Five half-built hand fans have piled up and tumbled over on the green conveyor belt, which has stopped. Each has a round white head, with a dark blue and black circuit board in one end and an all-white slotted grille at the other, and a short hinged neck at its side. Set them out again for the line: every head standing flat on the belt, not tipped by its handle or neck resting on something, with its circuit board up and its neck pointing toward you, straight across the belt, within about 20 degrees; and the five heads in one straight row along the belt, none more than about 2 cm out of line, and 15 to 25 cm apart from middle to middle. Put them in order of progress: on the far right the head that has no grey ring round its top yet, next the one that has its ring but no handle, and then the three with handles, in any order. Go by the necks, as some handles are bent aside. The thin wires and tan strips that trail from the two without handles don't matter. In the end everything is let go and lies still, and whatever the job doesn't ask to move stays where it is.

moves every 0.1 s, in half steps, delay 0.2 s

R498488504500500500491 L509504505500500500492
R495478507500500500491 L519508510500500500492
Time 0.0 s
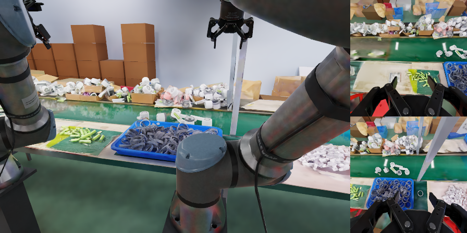C521 R549506443509586550598502479088 L348507486508587548598502481088

R476480535500500500491 L546520524496496500492
R458484563498498500490 L568532536492494499490
R438514599492492499500 L599548552478482495500
R422542628484486496500 L623558567466472494500
R418574643472476495500 L638564575449458492500
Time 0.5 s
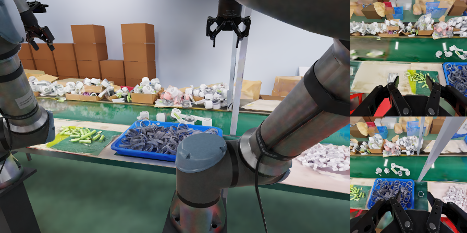C521 R546504447509587549598502479079 L354510489507588547598501483079

R419598652463468494500 L646566578437448490500
R430620649455460491500 L646566578425440489500
R442634646449454490500 L644566576419434488500
R457648638445452489500 L642564573415430488500
R472658634443450489500 L641562571413428488500
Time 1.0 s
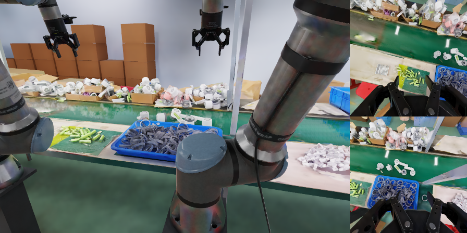C521 R534519471505595532600495497078 L376520501506599515599493512078

R487666625443450491500 L639562571411428487500
R500670621443450491500 L641560571411428487500
R513676612443450491500 L639560571411428487500
R521678607443450491500 L641560571411428487500
R532682601445452491500 L640558573411428485500
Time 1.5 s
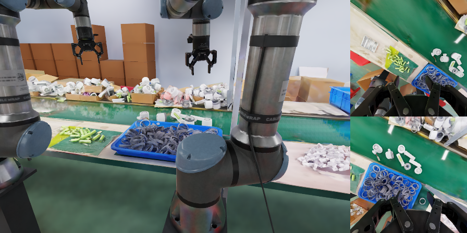C521 R532541489506600506597493522078 L395528511514596477588498547078

R541686598449454492500 L640558573411428485500
R549692593459464493500 L640558573409428485500
R554696587466472494500 L640558573409428485500
R554684575478482495500 L644560576411430485500
R553674565486488496500 L648560578413430486500
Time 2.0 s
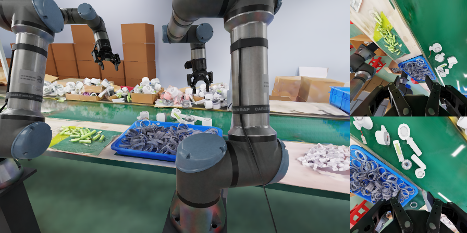C521 R537569504512598482589498545078 L416537522537575445566521572078

R541638547494494499500 L657566581423438487500
R532608532 L667570582431444490500
R520570518 L663572572449460492500
R513542510 L658572561464472496500
R508524503 L626562537480484498500
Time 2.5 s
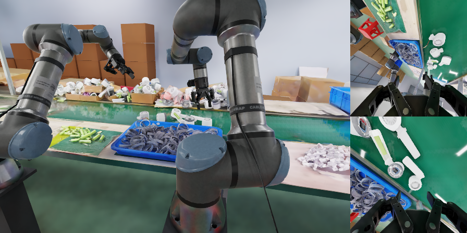C521 R543591512513596477587500550078 L442548535562545436542549576078

R504514500 L599550518488492499500
R502508500 L564534506494496499500
R502504500 L538520501
L522512501
L512506501
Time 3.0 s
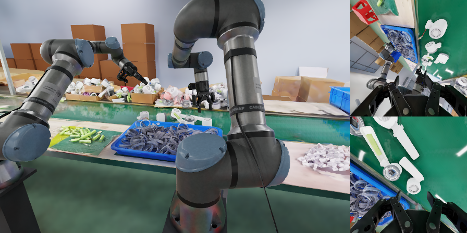C521 R544594512513596477587500550078 L455554538566540436539554575078

L506504501
L504502500
hold
hold
hold
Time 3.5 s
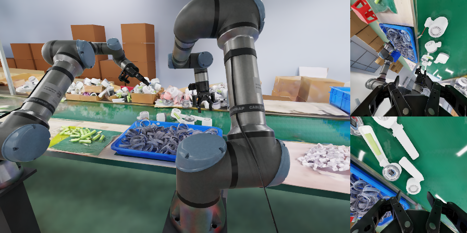C521 R544594512513596477587500550078 L457555538566540436539554574078

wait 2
R502514498
R505528495498502498500
R509546491
R512560485
R512564483
R510564483
R510558485
R508552487
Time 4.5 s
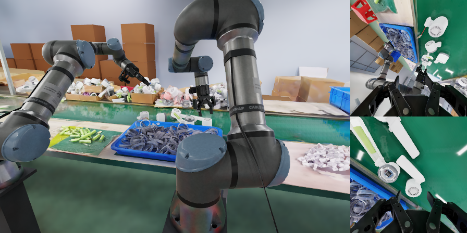C521 R546600511514596477587499549078 L457555538566540436539554574078

R507542489
R505534491
R505526493
R503518494
R503514494498502500460
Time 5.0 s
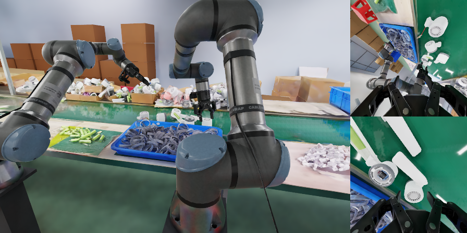C521 R546606509514596476587499549078 L457555538566540436539554574078

R502510496498502500460
R500508496498502500460
R500506498
R500504498500500500460
R500504498500500500460
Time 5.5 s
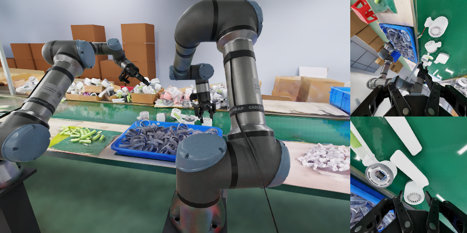C521 R547608509514596476588499548057 L457555538566540436539554574078

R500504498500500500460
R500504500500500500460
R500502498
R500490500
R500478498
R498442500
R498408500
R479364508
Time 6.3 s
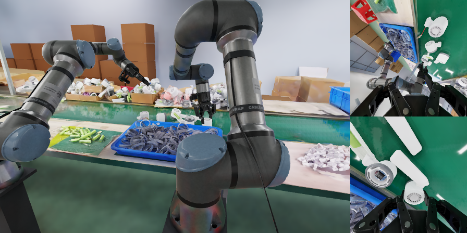C521 R547606508514596475588499548057 L457555538566540436539554574078

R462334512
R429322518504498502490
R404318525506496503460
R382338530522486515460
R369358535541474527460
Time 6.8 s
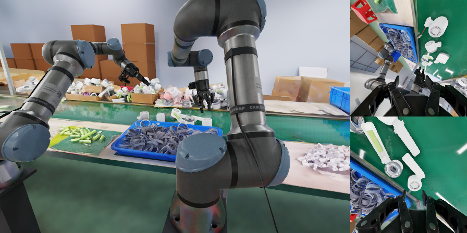C521 R542586510514596476588499548045 L457555538566540436539554574078

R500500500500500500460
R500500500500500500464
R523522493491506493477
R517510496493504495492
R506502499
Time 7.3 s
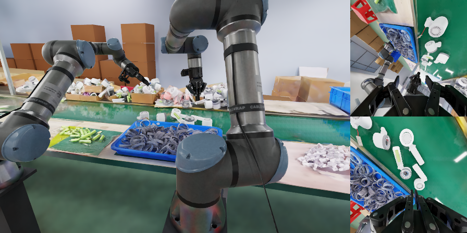C521 R534576512511598482586500551001 L457555538566540436539554574078

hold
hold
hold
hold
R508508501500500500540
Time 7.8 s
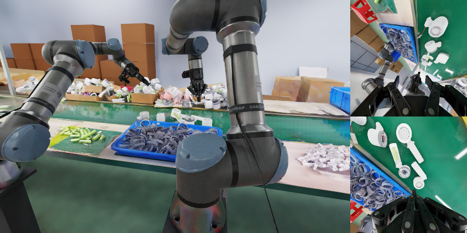C521 R534576512512597480586500551000 L457555538566540436539554574078

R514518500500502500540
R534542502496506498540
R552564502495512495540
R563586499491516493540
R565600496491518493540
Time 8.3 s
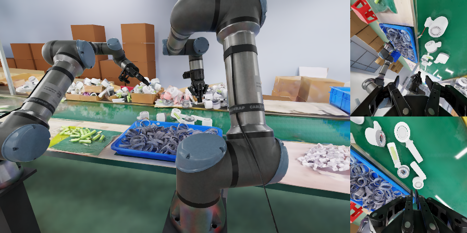C521 R537579512512597479587500550025 L457555538566540436539554574078

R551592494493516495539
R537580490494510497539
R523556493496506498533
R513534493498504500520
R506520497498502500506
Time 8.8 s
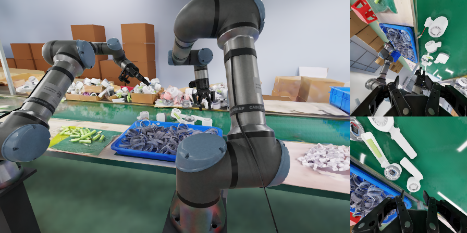C521 R545592512513596475590499543073 L457555538566540436539554574078

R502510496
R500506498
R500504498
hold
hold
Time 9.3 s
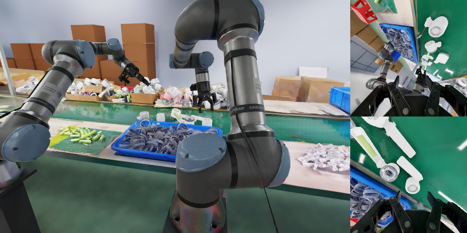C521 R546595511513596474591499542079 L457555538566540436539554574078

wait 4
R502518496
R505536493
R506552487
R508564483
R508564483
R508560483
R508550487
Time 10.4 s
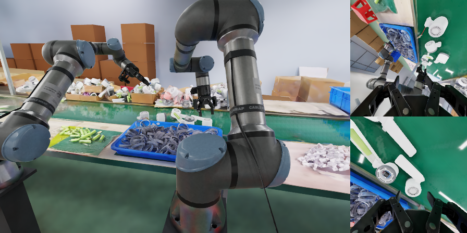C521 R546602509513596474591500542079 L457555538566540436539554574078

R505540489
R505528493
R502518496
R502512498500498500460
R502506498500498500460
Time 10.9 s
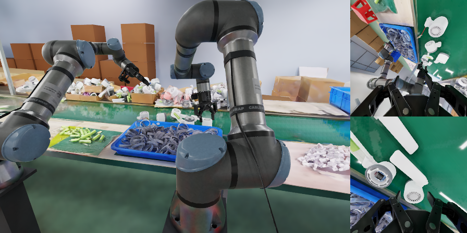C521 R547607508513596474591500542079 L457555538566540436539554574078

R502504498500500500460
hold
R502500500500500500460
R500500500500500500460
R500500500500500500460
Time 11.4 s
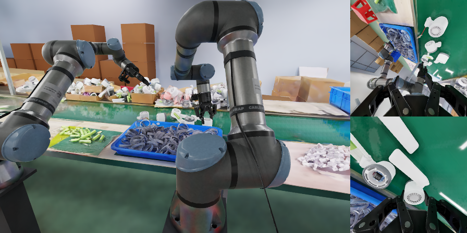C521 R547608508513596474591500542057 L457555538566540436539554574078

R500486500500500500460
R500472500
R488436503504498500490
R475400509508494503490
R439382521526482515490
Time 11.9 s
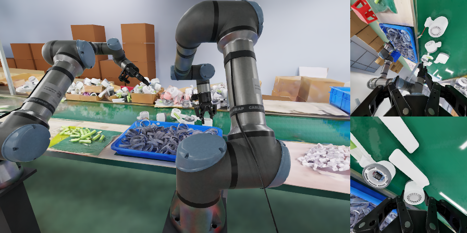C521 R547607507513596473591500542057 L457555538566540436539554574078

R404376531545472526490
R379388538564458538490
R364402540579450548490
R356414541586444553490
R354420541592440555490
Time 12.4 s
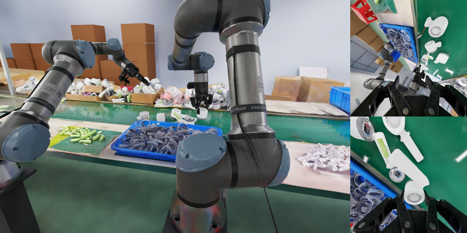C521 R534590512500600499583501556057 L457555538566540436539554574078

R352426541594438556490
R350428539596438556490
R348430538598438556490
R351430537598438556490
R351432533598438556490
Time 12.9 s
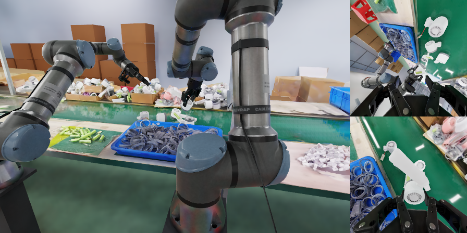C521 R513581519469588537565492575057 L457555538566540436539554574078

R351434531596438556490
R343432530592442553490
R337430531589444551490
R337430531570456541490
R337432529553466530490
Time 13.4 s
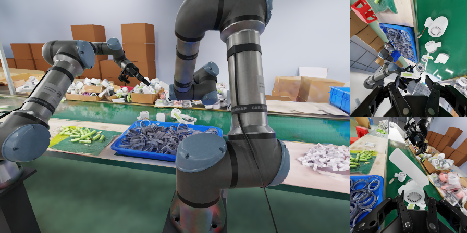C521 R490571525433548556546468583057 L457555538566540436539554574078

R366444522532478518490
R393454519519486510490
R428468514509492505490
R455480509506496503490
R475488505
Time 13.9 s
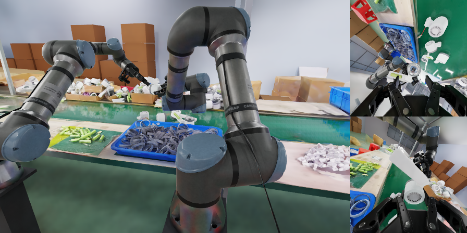C521 R470563529420527554539455580057 L457555538566540436539554574078

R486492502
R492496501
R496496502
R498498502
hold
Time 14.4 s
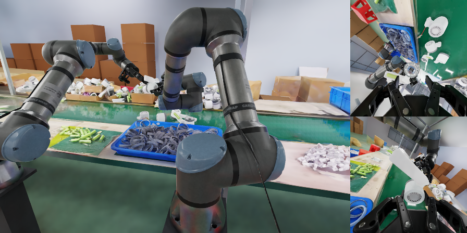C521 R467561530420526554539454580057 L457555538566540436539554574078

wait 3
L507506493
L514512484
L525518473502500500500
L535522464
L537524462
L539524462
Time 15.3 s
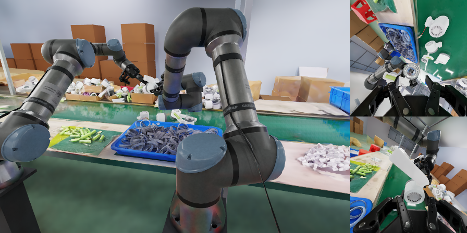C521 R467561530420526554539454580057 L459557536566540436539554575078

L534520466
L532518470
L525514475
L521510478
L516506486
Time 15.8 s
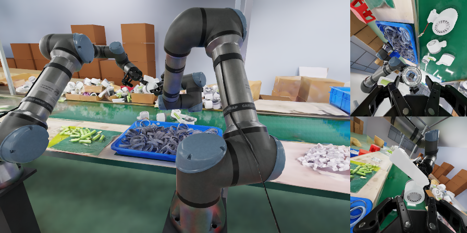C521 R467561530420526554539454580057 L464560531566540437539554575078

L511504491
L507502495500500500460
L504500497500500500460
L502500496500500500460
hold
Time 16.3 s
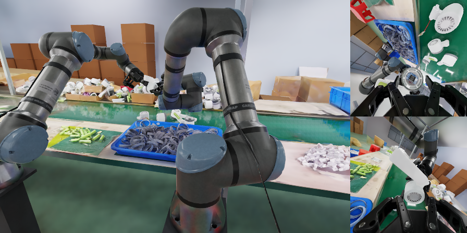C521 R467561530420526554539454580057 L466561529566540437539554575078

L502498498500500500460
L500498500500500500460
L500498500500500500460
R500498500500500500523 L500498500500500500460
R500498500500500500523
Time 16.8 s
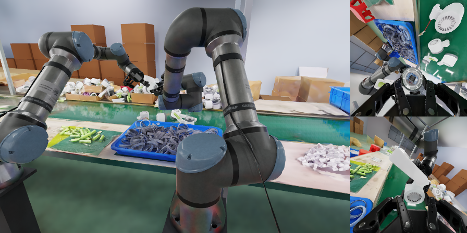C521 R467561530420526554539454580057 L466561529566540437539554575057

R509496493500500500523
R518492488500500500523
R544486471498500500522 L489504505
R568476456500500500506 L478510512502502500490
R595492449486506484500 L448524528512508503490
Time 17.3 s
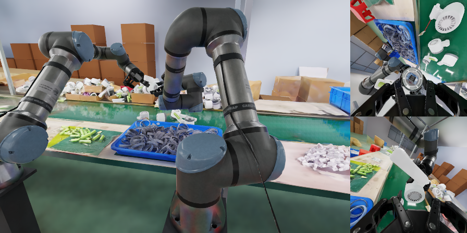C521 R469561528420526554539455580080 L466561529566541437539554575057

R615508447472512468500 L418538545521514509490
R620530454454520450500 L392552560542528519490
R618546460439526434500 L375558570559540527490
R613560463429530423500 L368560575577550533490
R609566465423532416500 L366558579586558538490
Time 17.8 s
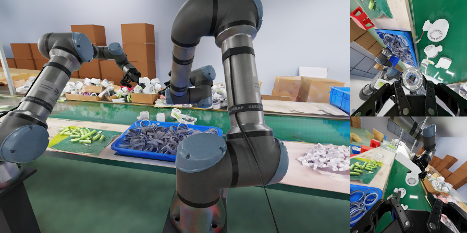C521 R484562523428544554538460584080 L456565534559551437543547578057

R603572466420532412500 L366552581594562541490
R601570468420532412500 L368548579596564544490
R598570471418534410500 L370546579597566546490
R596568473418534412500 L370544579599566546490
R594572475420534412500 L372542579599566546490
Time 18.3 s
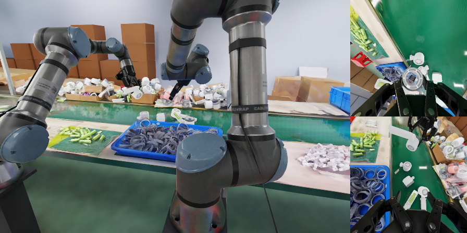C521 R499574519466588535540480589080 L436574545527586456561520577057

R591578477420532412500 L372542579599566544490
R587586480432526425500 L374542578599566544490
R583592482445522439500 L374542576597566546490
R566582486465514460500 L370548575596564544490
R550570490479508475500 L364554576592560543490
